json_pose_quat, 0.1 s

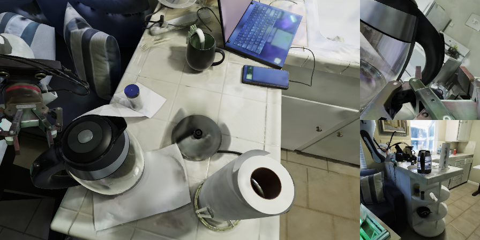R 532 -39 477, 45 -89 0, -76 -38 52, 53. Camera 834 -187 876, 2 45 -89, 100 -3 1
{"arm": {"position": [0.532, -0.039, 0.477], "rotation": [0.521, 0.679, -0.193, 0.479], "gripper": 0.053}}

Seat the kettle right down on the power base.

{"arm": {"position": [0.550, -0.074, 0.476], "rotation": [0.520, 0.677, -0.197, 0.482], "gripper": 0.054}}
